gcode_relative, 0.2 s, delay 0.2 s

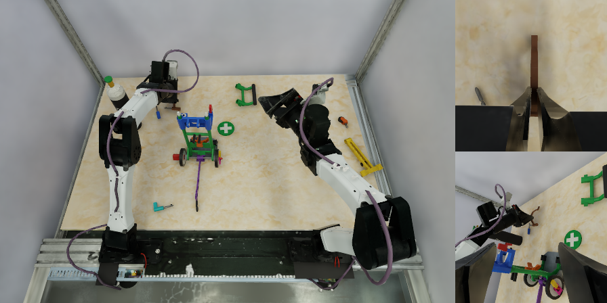R 396 -147 265, 91 41 -9, 16 -55 -82, 76. L 605 216 58, 69 -8 -72, -11 -99 0, 8. Camera -158 -46 946, 49 4 -87, 1 -100 -4

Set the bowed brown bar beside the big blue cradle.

T1 G91 G1 X0.0 Y0.0 Z0.0 A0.0 B0.0 C0.0 S75.7
T2 G91 G1 X0.0 Y0.0 Z-0.5 A0.0 B0.0 C-0.2 S0.0
